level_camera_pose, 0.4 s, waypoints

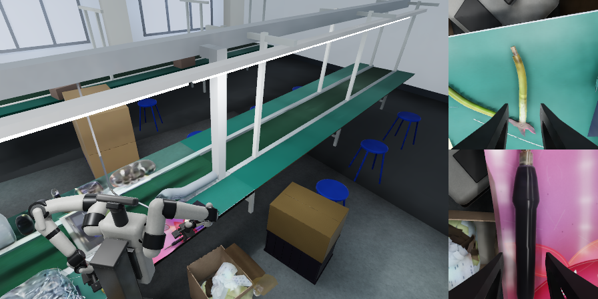R -270 1434 1127, -39 92 -1, -63 -26 73, 40. L -682 1393 802, 5 100 2, -81 5 -58, 29. Camera 1439, 0 55 83, 100 0 0
R432858532461592499437474573040 L329848450505600502419505442029

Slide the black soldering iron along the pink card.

R432860531461592498437475573000 L329848450505600502419505442030
